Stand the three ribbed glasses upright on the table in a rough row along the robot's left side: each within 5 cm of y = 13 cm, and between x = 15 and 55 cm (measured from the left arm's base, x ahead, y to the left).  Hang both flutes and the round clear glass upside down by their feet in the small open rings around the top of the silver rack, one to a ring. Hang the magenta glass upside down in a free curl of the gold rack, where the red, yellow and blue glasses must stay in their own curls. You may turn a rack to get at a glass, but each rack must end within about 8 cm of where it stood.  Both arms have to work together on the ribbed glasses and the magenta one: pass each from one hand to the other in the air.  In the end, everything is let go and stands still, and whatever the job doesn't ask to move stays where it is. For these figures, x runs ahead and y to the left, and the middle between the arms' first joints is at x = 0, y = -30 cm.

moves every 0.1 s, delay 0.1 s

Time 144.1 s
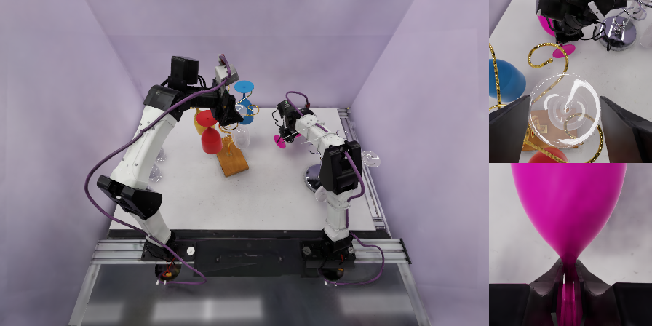C559 R554691401526581552565525428012 L500622375586540532535500406070

R529414491523508522490 L515509490496498505490
R530396493530509527490 L513515489494497506490
R529394490533508529490 L513515487493497506490
R528401487533506529490 L514512483493498505490
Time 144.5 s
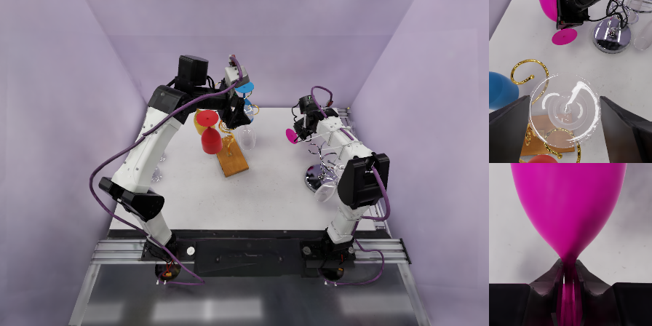C559 R567672397520575563553546428012 L506621370585542531533502406070

R526408484533504528490 L519511483493499504490
R524409483535503527490 L524510484494499503490
R523408481537502526490 L537515491495500503490
R522404479539501525490 L550523497496501504490
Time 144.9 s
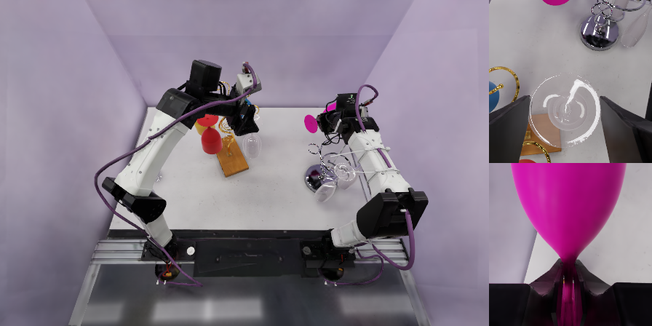C559 R580649390514558581532574441012 L513622363585546527531499405070

R519408481538499521490 L563534506497501505490
R515414482537498518490 L572545513497501506490
R507430487530495514490 L575550518499500505490
R502444490525494511490 L575548519501499503490
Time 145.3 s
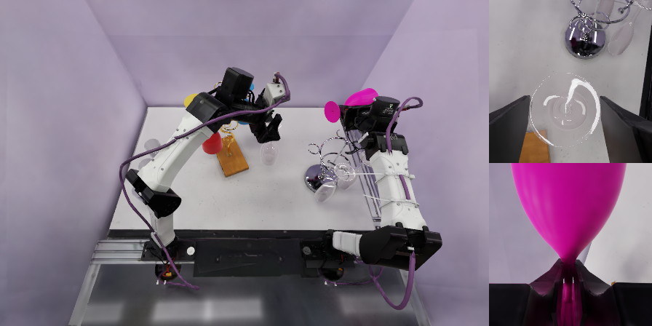C559 R591628384513532594515593466012 L532629360584550520524498403070

R495458494518493508490 L567542518502498501490
R491470495513493506490 L562535517503497499490
R489476495510494504490 L548526516503496498490
R490479495509494503490 L537521516503495497490
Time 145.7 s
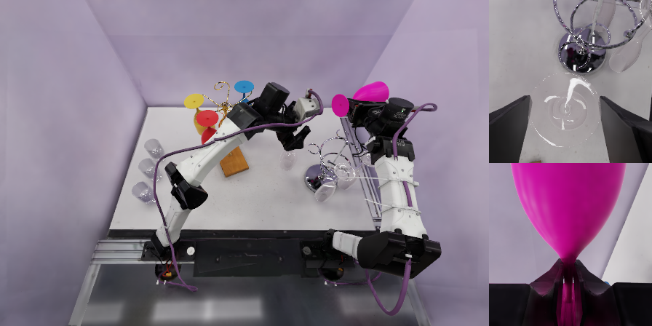C559 R594622383511523597509597476012 L553642362584552518521499402070

R491480494508495502490 L522515513502495498490
R491480494508495502490 L512509512502496498490
R492481494507496501490 L508505512501496498490
R495486496506497501490 L506507511501497499490
